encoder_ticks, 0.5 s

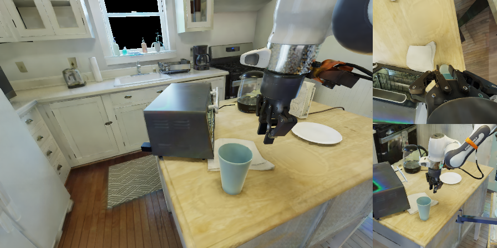R joints 9 -10 4 -145 -4 141 -35, 455 100 166, 9 -3 -100, -78 62 -9, 35. Camera 302 469 400, 71 -53 -47, -63 -78 -7
2151,1939,2099,396,2003,3647,1646,35

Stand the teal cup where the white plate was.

2179,1973,2181,474,1956,3573,1885,36
